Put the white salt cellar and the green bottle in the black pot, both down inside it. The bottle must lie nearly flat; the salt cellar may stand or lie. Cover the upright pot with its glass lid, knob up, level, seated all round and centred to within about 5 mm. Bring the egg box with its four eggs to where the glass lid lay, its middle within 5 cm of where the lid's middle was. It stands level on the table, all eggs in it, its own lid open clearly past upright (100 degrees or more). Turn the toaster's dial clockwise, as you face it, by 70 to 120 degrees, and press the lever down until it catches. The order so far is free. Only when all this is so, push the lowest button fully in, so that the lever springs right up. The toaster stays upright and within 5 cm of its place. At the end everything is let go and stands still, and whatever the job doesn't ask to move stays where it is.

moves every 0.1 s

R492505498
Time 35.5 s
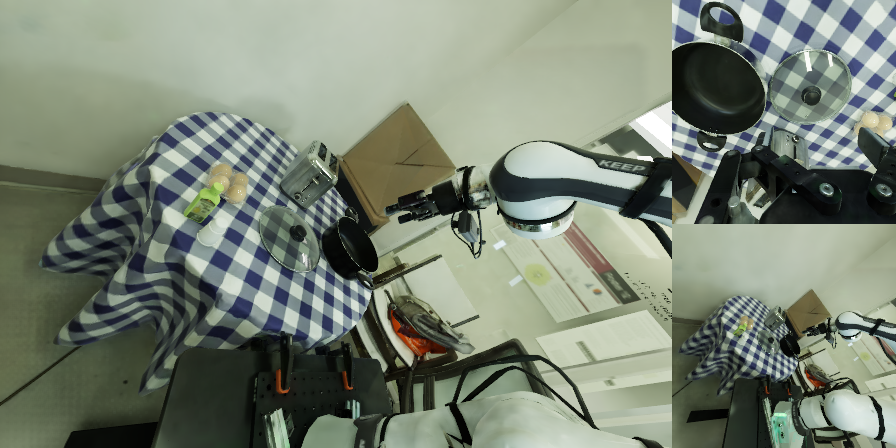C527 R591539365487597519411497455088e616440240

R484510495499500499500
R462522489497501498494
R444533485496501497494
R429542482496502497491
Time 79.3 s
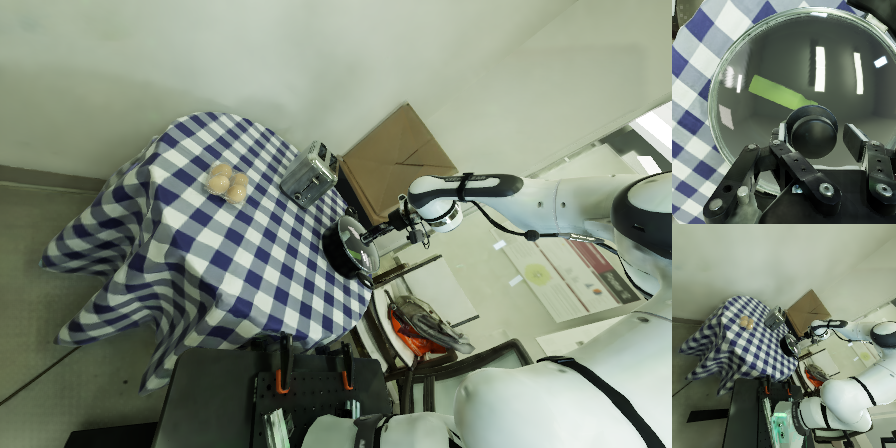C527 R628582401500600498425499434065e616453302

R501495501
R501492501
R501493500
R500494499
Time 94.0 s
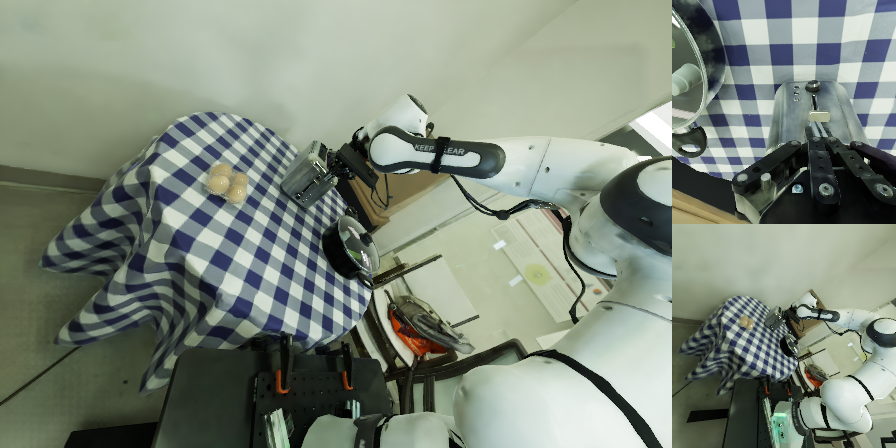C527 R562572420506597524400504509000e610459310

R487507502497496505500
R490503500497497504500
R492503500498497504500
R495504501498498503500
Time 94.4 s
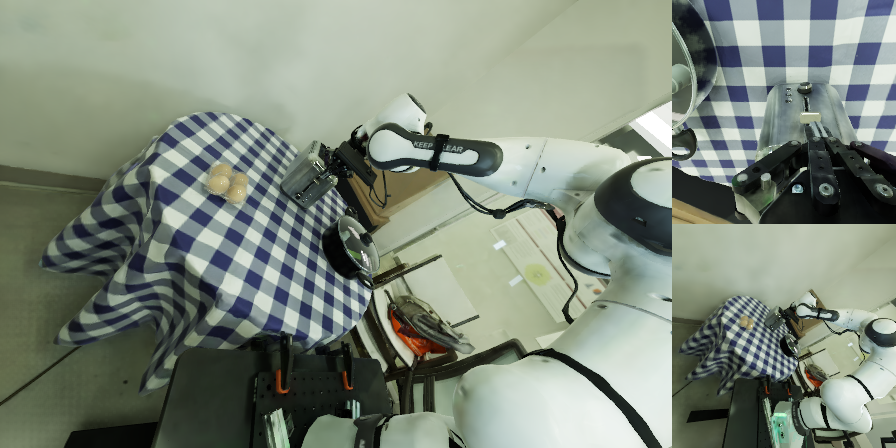C527 R560572420503597523400502507000e610460311

R498504501
R499504501
R499502501
hold
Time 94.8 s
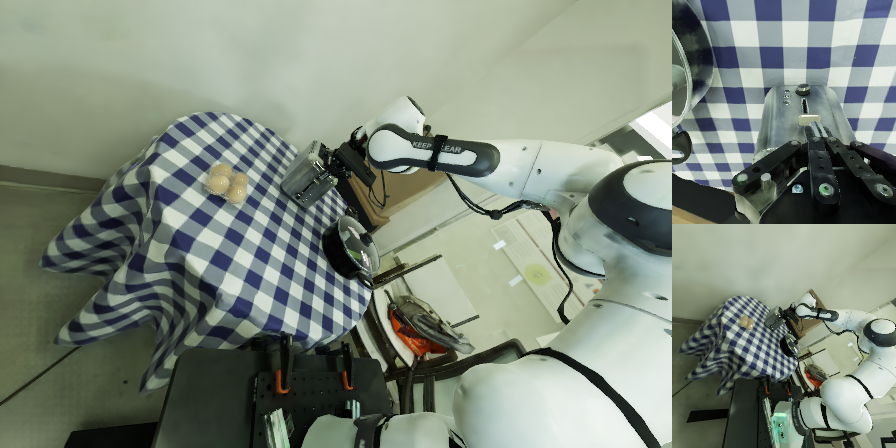C527 R560574421502598522400500506000e611461313

hold
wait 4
R502505500
R503510501
R504521502
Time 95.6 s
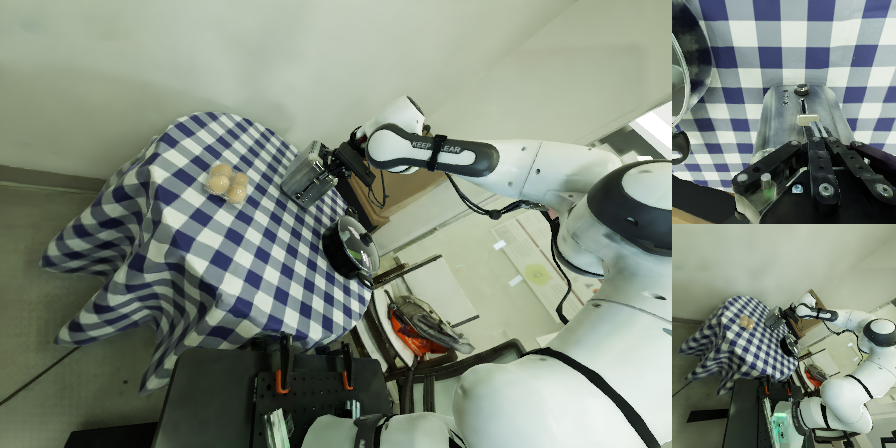C527 R559574421501598521400500506000e611462313

R505531504
R504538505
R502542507
R499539507
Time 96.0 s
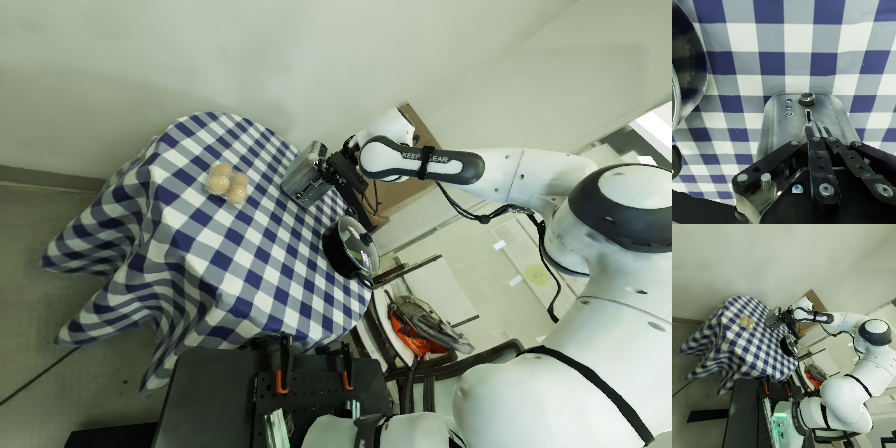C527 R561583420501598520400500506000e612465316

R499536507e491517515
R499532508e490515514
R499529508503501499500
R499526508
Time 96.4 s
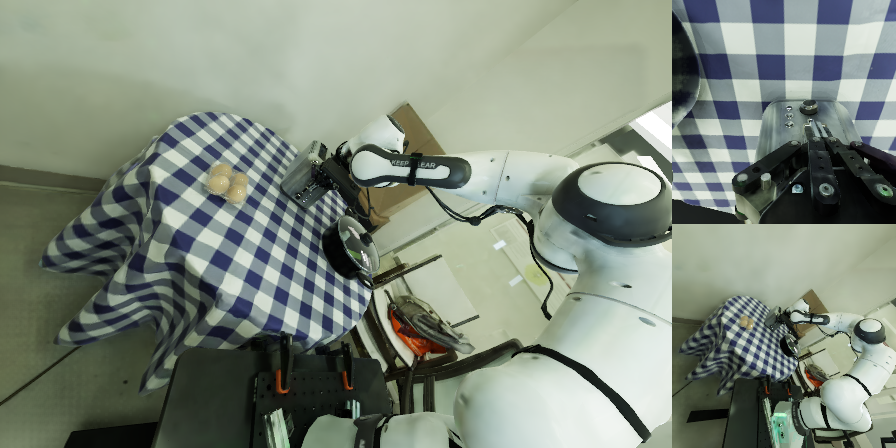C527 R560589421501598520400500505000e611467318

R499525508
R499521508
R499518507
R500515507
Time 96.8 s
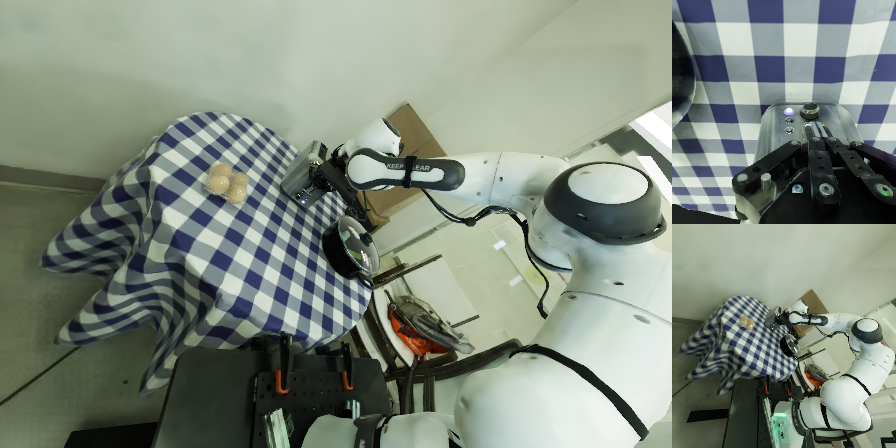C527 R560592421501598520400500506000e610469320

R500512507
R500512507
R500512506
R500512505
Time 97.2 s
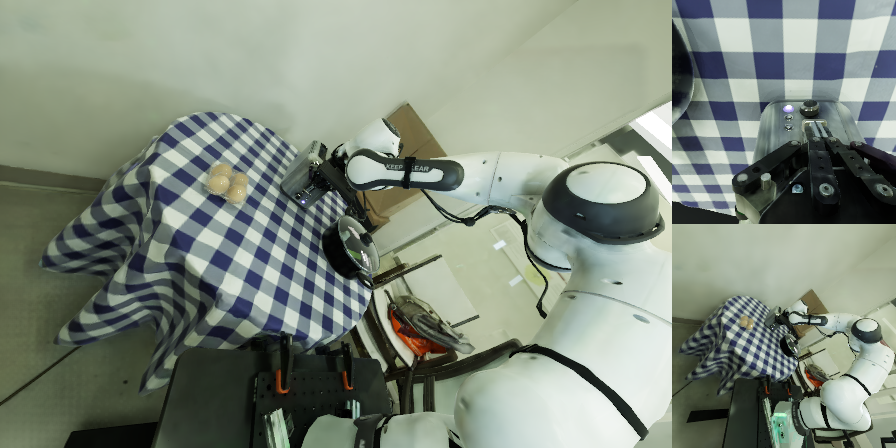C527 R560592422501598522400500506000e610469320

R500513503
R500512501
R500512501
R500512500
R500513500
R500512500
R500513500
R500513500
R500513500
R500507497
R500502495
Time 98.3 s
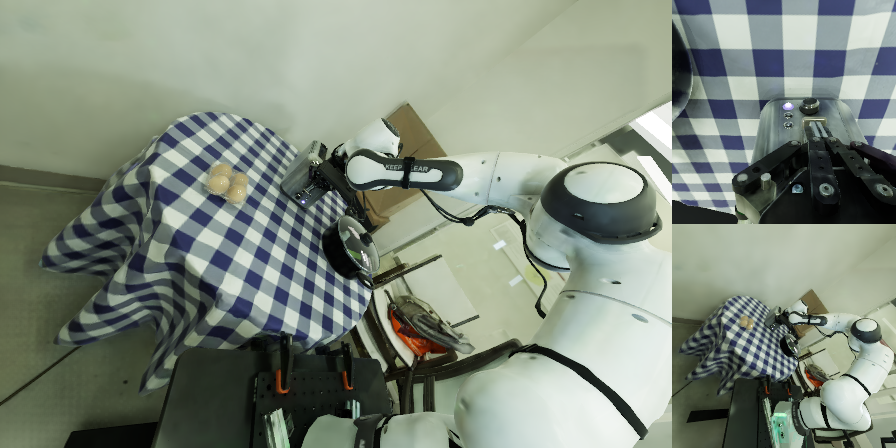C527 R560592423501597522400500506000e610469320

R494490486497500500514
R488479476495499500505
R469481463486497499517
R456484453479494497509
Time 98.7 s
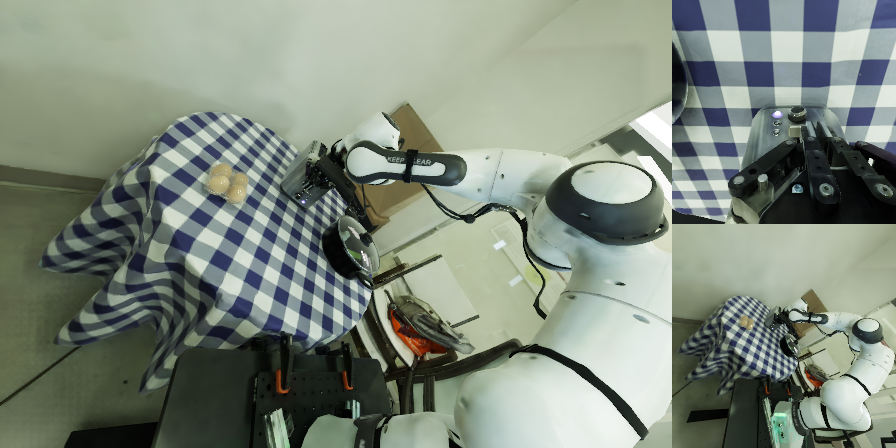C527 R555590417501599515400500505013e609469320

R446489449474491497527
R440494452472490497517
R437500455471490498529
R436505458470490499522e459543525
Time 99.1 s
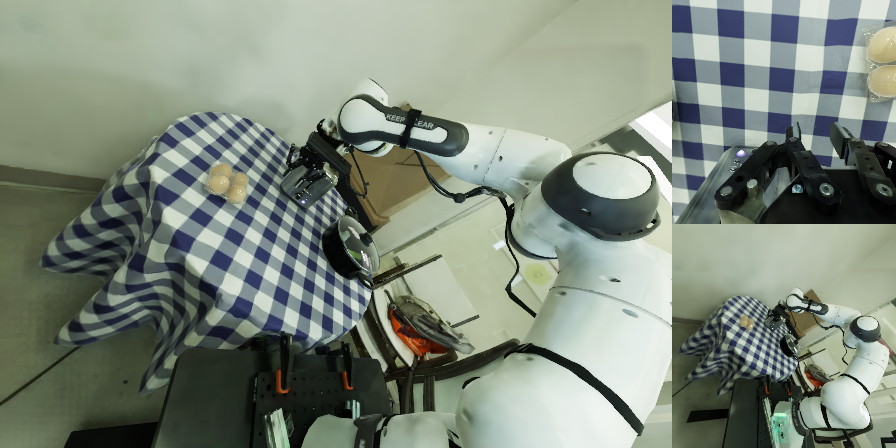C527 R538587401505599488400505496042e601473322

R436507461470491500526e453552525
R437507464471491500517
R443506469474492500525
R448505473476493500518
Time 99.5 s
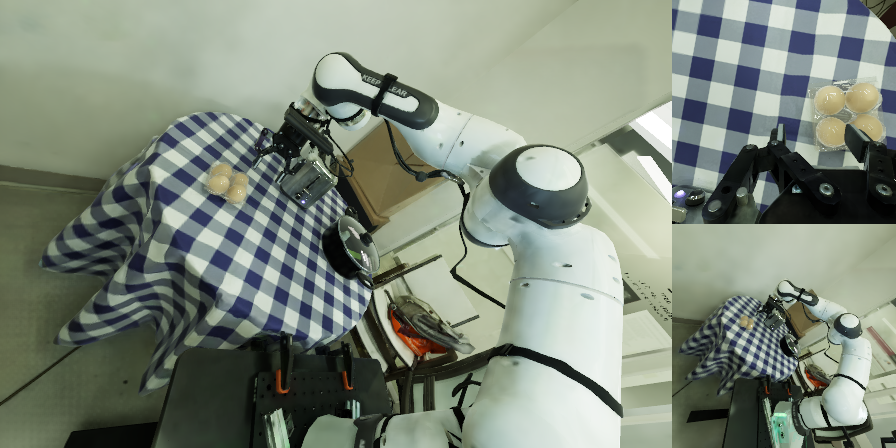C527 R520589388509592462401504486070e588487328

R457504480480495500516
R465502485483496500508
R475501492488497501506
R482499497491498501500
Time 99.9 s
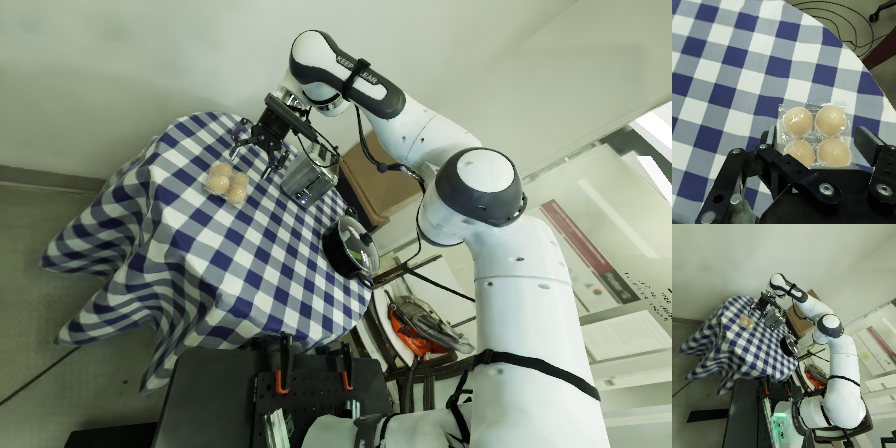C527 R510591382512585448402502480082e577501329

R490496500495500501500
R494494502497500501500e487516497
R497493502
R499492502
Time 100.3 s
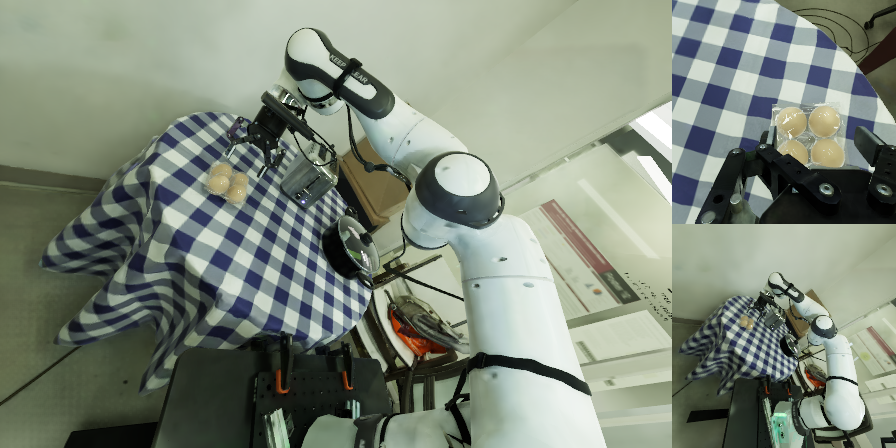C527 R508592382511583446402501481082e573507329

R499493501
R499493500
R499495500
R499497500
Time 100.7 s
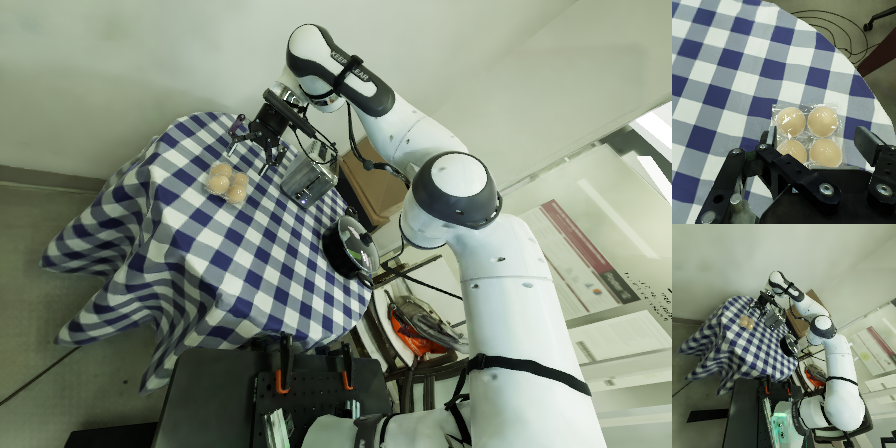C527 R508590382511583445402500480082e572508329

hold
hold
hold
hold
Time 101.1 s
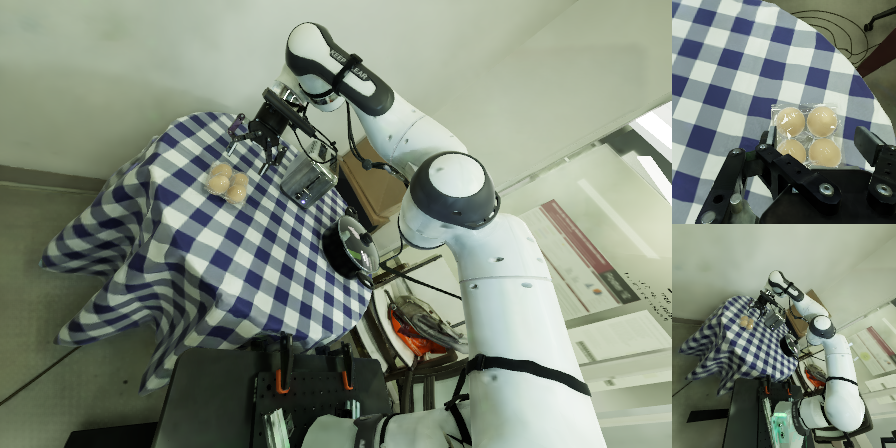C527 R508590382512583445402500480082e571508328

hold
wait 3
R500501502500498500500
R499504504500496501500
R499519503500497500500
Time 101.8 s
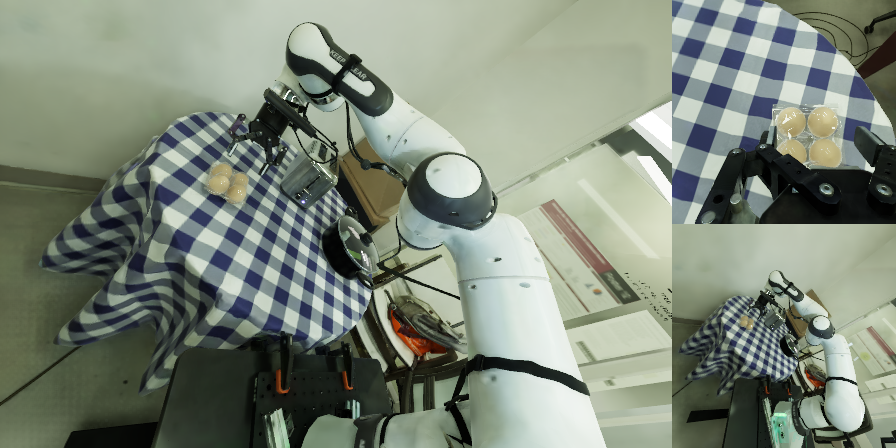C527 R508590382512582445402500478082e571510328

R499534501
R499540499
R500541500
R499530503
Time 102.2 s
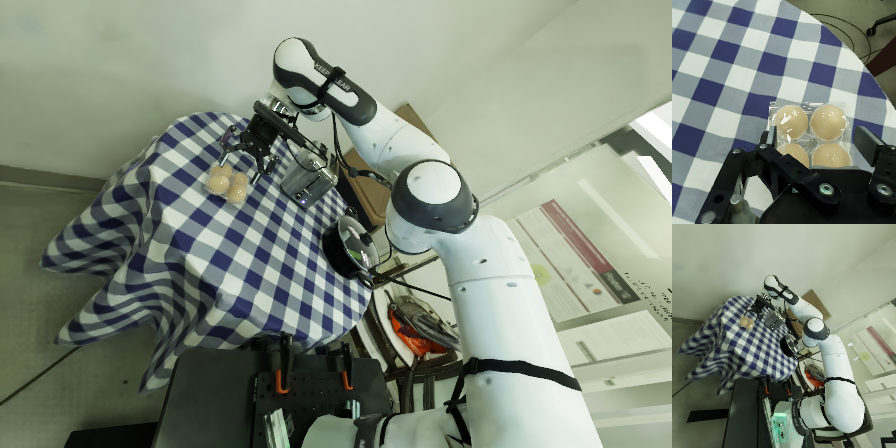C527 R508600380513581443403499478082e569515328

R499520506503499500500
R499510507504498500500
R499506508504498500500
R499505507504499500500
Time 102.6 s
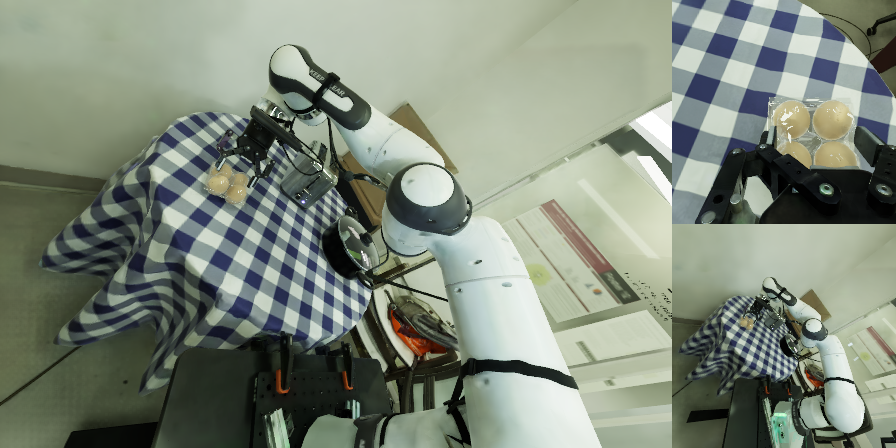C527 R508602380512581443403499477082e569517328

R499505507504499500500
R499505506504499499500
R500505506503499499500
R500504504503499499487
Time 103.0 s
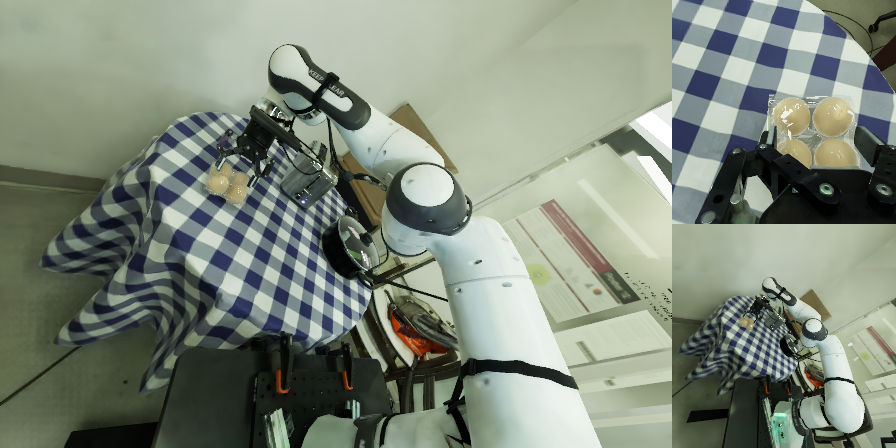C527 R508603381513582444403499477082e569517328

R500504503502499500487e499500499
R500504503502500500488
R500504502501500500488
R500504502501500500489
R500504502
R500504502
R500504502
R500504502
R500504502
R500504502
R500504502
R500504502
R500504502
R500504502
R500504502
R500504502
R500500501
R500495501
R502488500
R503482498
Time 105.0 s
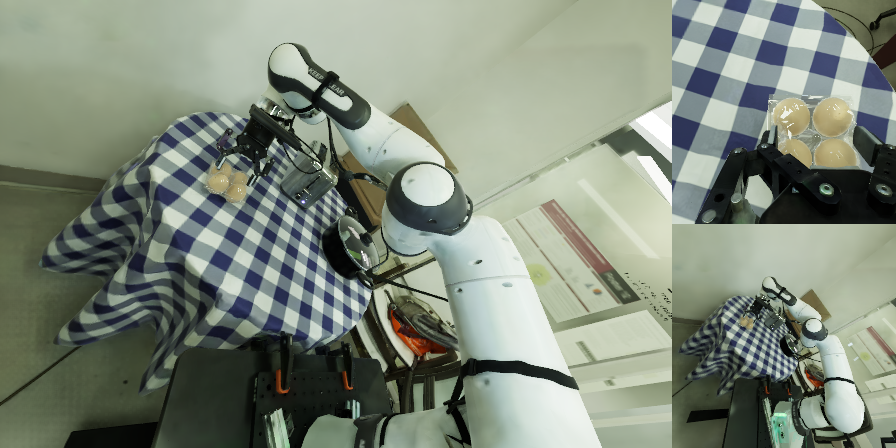C527 R507602382513583445403499477080e569517328

R515480496500503499490
R528480494499505499490
R541482491499508499490
R548483487497510499490
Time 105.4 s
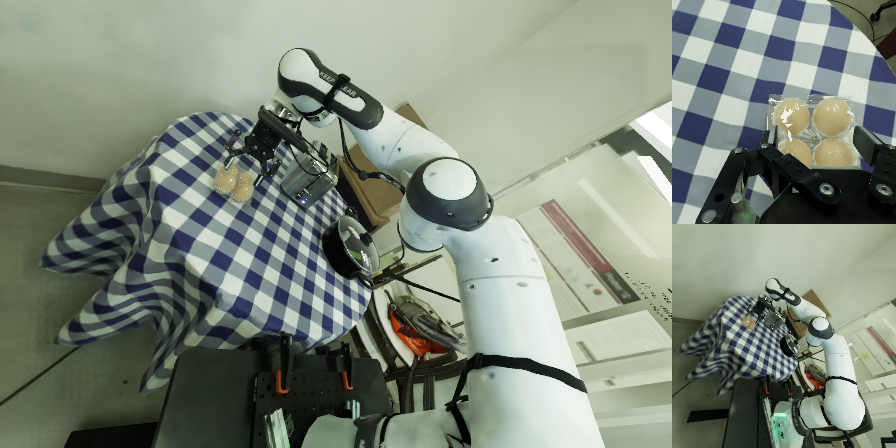C527 R513601385510585448402499480080e576509330

R554483481496512499490
R557484476496514498490
R559485474497515498490
R559486472497515498490
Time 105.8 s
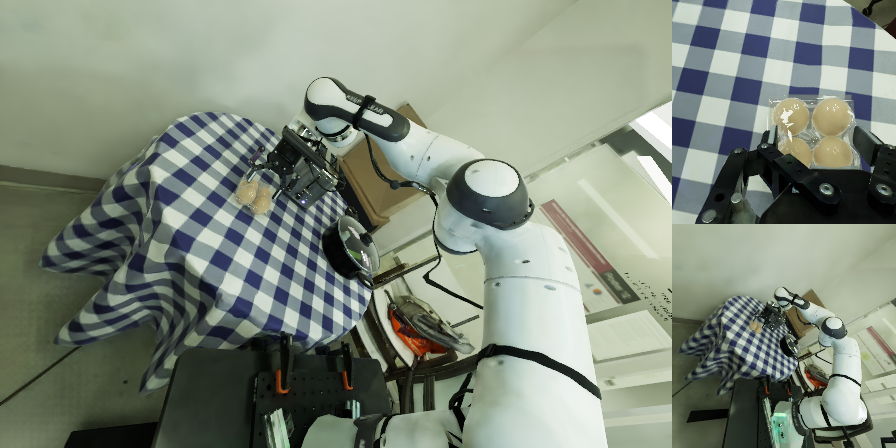C527 R528601386504584446400499491080e590497332

R559486471497515498490
R558486471497515498490e542444481
R557486472497515499490e537447479
R557486474498515498490
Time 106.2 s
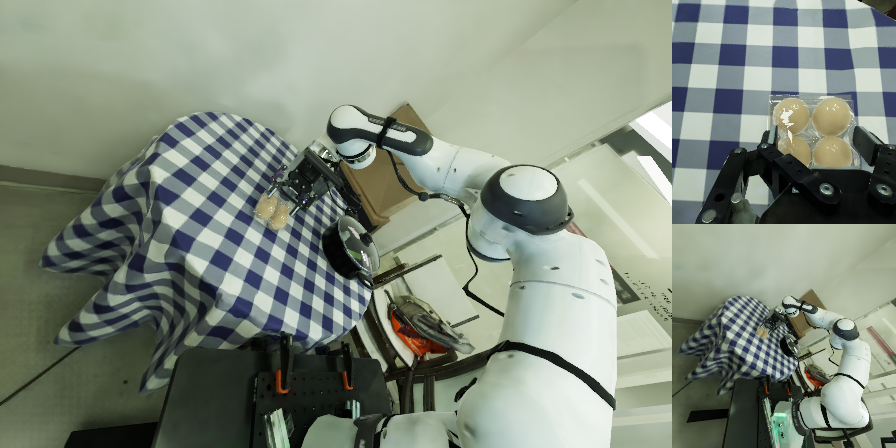C527 R545600383496583445400499505080e603487330

R558487475498514499490
R557487476498514499490
R553490476498513500490
R548493477498512500490
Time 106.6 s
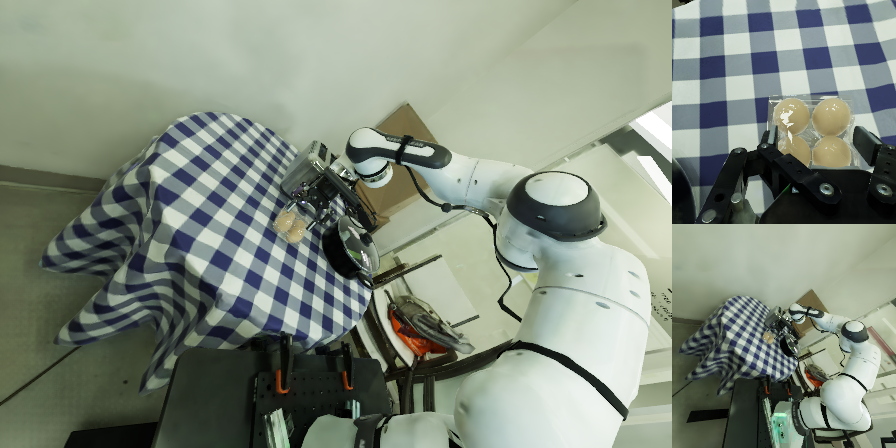C527 R562600382490583446402500518080e612479327

R539495478499510500490
R533496479499509500490
R522495480498507500490
R515494482498506501490
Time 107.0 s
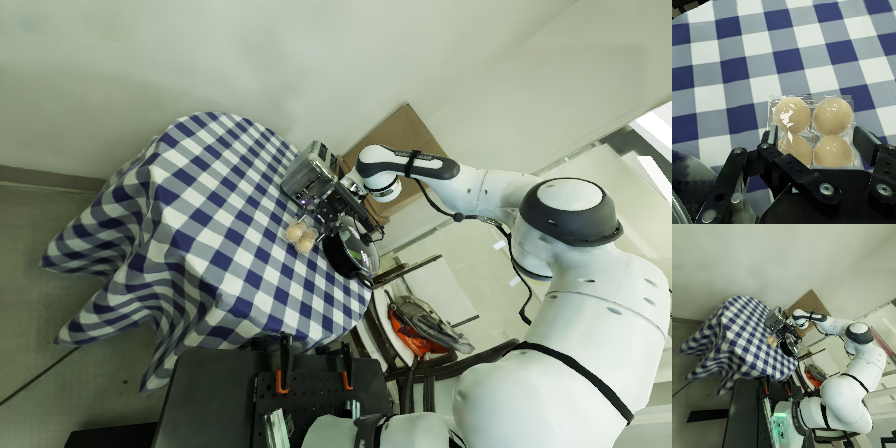C527 R573602380486584447403500525080e617476324

R507492484498504501490
R503491486499503501490
R501491486
R501491487
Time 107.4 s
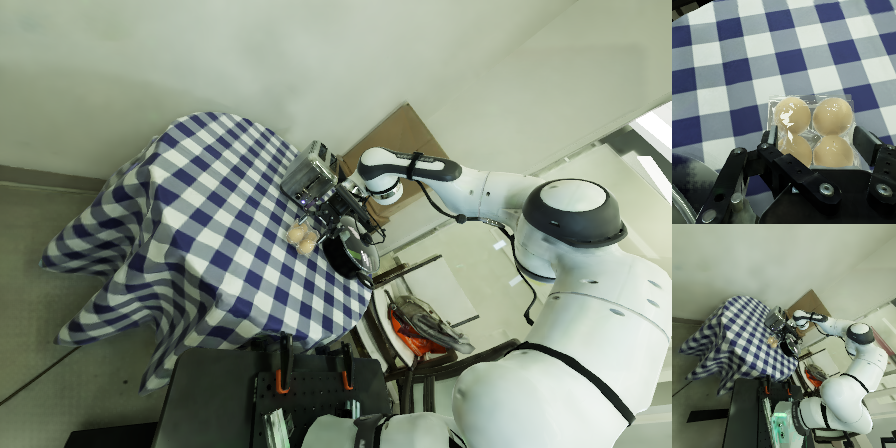C527 R574602379485584447404500527080e618475323

R501491487
R501491487
R501492489
R500493492
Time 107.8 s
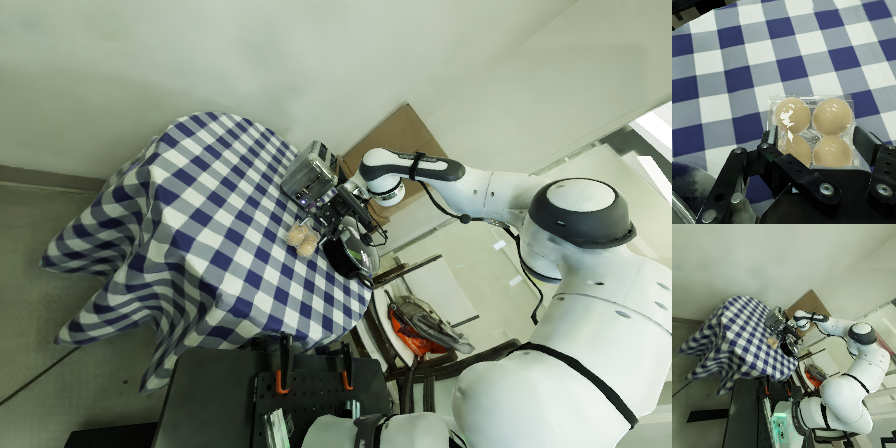C527 R574601377484583446404500528080e618473322

R500495496
R499498499
hold
R499502501
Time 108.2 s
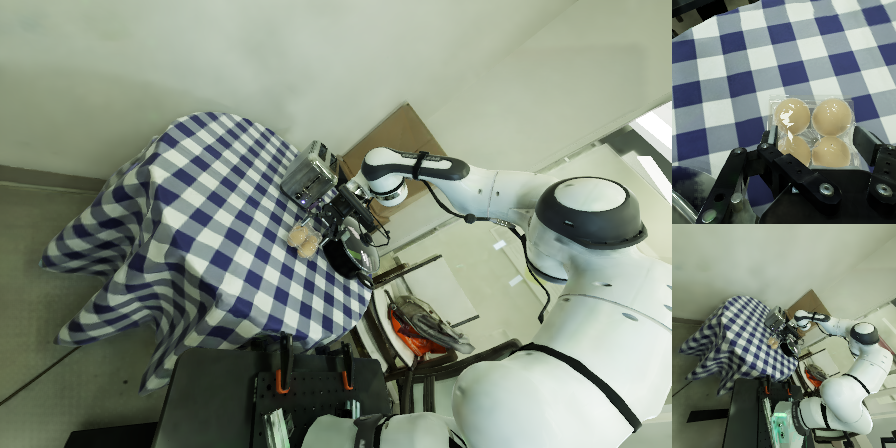C527 R574600376484583447404500528080e618471321

R499502501
R499502502
R499502502
R499502502
R499502502
R499502502
R499502502
R499501501503500499490
R499501499507500498490
R500498495515500495490
R501493489522500492490
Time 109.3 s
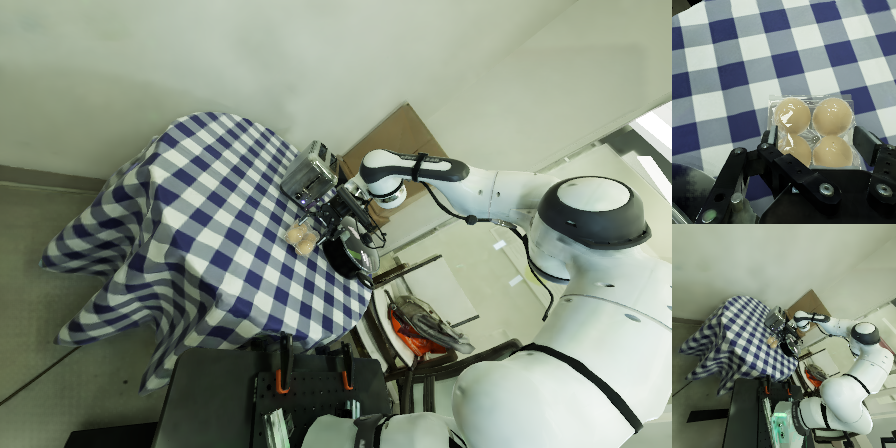C527 R573602378483587454404497529080e617469319

R503486484527499489490
R504482481531499487490
R505481478532500486490
R506481475532500486490
